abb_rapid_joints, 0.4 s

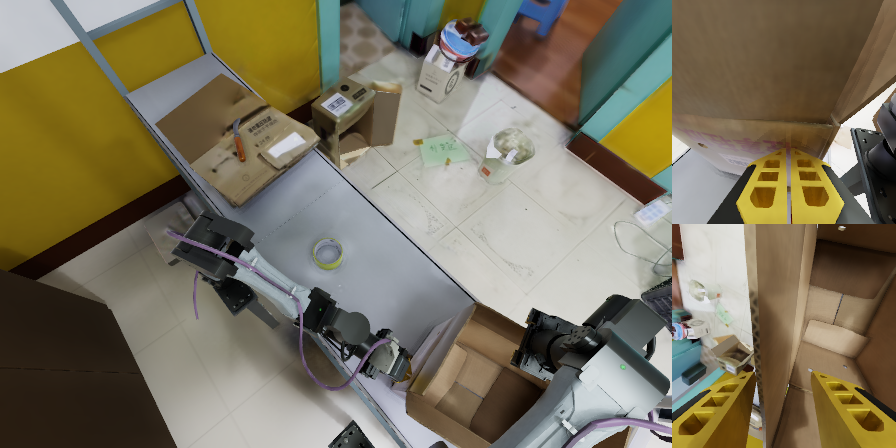R joints -1 106 122 -91 -7 68, 374 -286 280, 26 12 -96, -89 -35 -29, 50. L joints -68 106 56 34 4 2, 183 -191 169, 28 -92 -28, -96 -29 -1, 0. Camera 63 -106 914, 29 33 -90, 75 -66 0
T_ROB_R: MoveAbsJ [-1.1,106.0,121.7,-90.6,-7.0,68.4], vmax, fine, tool0;
T_ROB_R: g_MoveTo 49.6;
T_ROB_L: MoveAbsJ [-68.3,105.9,55.7,33.6,4.5,1.7], vmax, fine, tool0;
T_ROB_L: g_MoveTo 0.0;

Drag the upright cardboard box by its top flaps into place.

T_ROB_R: MoveAbsJ [-1.3,106.0,121.1,-89.1,-5.4,70.5], vmax, fine, tool0;
T_ROB_R: g_MoveTo 50.0;
